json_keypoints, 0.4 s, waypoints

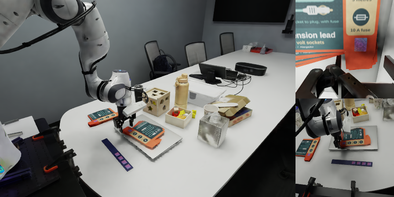R 545 53 41, 3 1 -100, -99 -10 -3, 72. Camera 123 -661 629, 57 69 -44, 77 -64 -2
{"arm": {"points": [541.7, 51.0, 160.8, 590.9, 57.2, 42.3, 499.7, 47.8, 39.4]}}

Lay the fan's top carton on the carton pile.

{"arm": {"points": [546.8, 51.1, 160.7, 596.8, 59.9, 42.5, 505.0, 50.3, 39.1]}}
